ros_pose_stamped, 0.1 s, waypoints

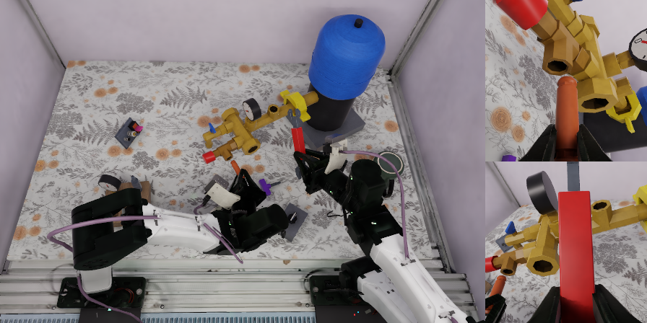R 270 -171 225, 80 56 -23, 49 -82 -29, 18. L 251 -30 155, 98 4 -20, 20 -48 85, 13. Camera -161 4 956, 49 -4 -87, -1 -100 4
right_pose: {position: {x: 0.2704, y: -0.1705, z: 0.2251}, orientation: {x: -0.774, y: -0.119, z: -0.558, w: 0.274}}
right_gripper: {position: 0.0180}
left_pose: {position: {x: 0.2514, y: -0.0302, z: 0.1553}, orientation: {x: 0.662, y: 0.404, z: 0.552, w: 0.307}}
left_gripper: {position: 0.0132}

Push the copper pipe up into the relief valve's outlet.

right_pose: {position: {x: 0.2704, y: -0.1704, z: 0.2253}, orientation: {x: -0.774, y: -0.118, z: -0.558, w: 0.274}}
right_gripper: {position: 0.0000}
left_pose: {position: {x: 0.2573, y: -0.0294, z: 0.1479}, orientation: {x: 0.649, y: 0.401, z: 0.566, w: 0.311}}
left_gripper: {position: 0.0000}
